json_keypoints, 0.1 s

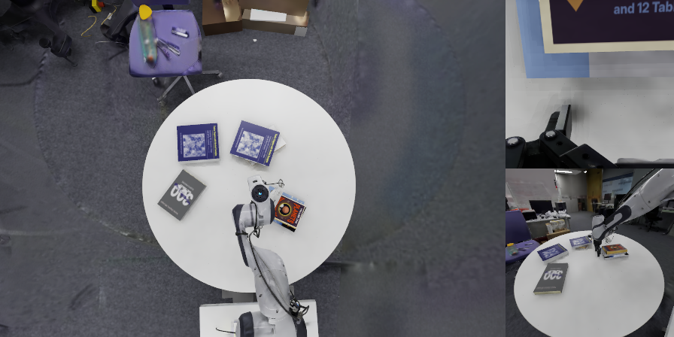R 727 -28 2, -1 -1 -100, -87 50 0, 87. Camera 745 2 1168, 10 -1 -99, -4 -100 0
{"arm": {"points": [727.9, -27.5, 122.3, 774.0, -55.0, 2.2, 680.6, -1.7, 2.4]}}

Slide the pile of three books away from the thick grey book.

{"arm": {"points": [723.6, -28.6, 124.2, 769.6, -56.1, 4.1, 676.3, -2.6, 4.3]}}
